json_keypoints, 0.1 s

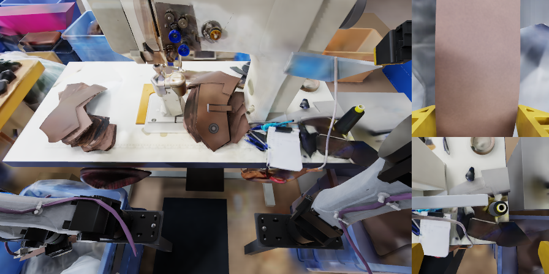R 274 -394 314, 50 0 -87, -1 -100 0, 93. L -8 518 -218, 1 30 -95, 90 41 14, 58. Camera -84 -1 553, 56 2 -83, 3 -100 -1
{"right": {"points": [214.2, -393.5, 417.6, 274.6, -337.1, 313.9, 273.7, -450.1, 313.4]}, "left": {"points": [-9.2, 482.2, -103.3, 26.9, 534.3, -212.5, -43.7, 501.8, -223.2]}}

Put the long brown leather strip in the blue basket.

{"right": {"points": [214.2, -393.4, 417.6, 274.6, -337.0, 313.9, 273.7, -450.0, 313.5]}, "left": {"points": [-9.1, 480.2, -103.7, 20.8, 527.7, -214.6, -36.9, 500.9, -223.0]}}
